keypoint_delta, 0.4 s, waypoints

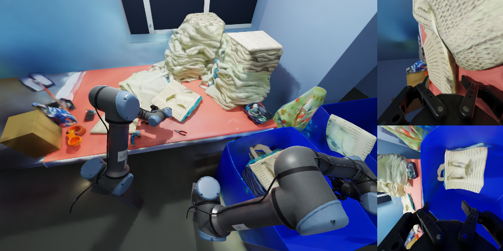R 719 817 285, -27 72 64, 28 69 -67, 87. L -417 923 809, -89 42 18, 42 91 -8, 87. Camera 980, 0 78 63, 100 0 0

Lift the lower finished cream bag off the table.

R500500500499497503501503497 L500511500502504499498496500
